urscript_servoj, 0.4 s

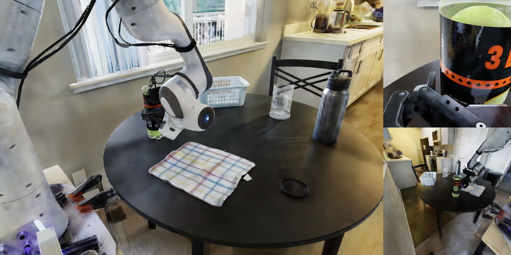R joints -7 29 3 -129 85 104 23, 498 210 115, 7 96 -26, 100 -7 0, 89. Camera 13 -577 505, 59 67 -46, 74 -67 -3
servoj([-0.1171, 0.5048, 0.0604, -2.2494, 1.4821, 1.8214, 0.4072])
rq_move(0)

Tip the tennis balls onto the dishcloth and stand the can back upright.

servoj([-0.1129, 0.5072, 0.0568, -2.2467, 1.4821, 1.8214, 0.4072])
rq_move(115)
